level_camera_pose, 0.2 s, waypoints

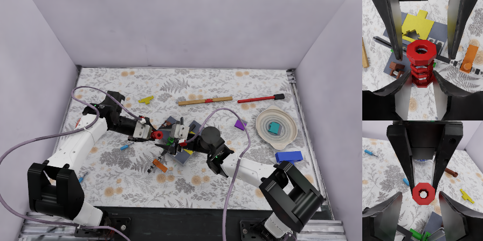R -79 711 300, -98 -1 22, 21 -26 94, 55. L -106 742 319, 86 50 -8, -23 26 -94, 30. Camera 909, 0 89 46, 100 0 0
R480678325402499522521474594055 L474685330586550492477526406030

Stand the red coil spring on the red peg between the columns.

R480677326403498522522474594054 L474685330586550492477526406000
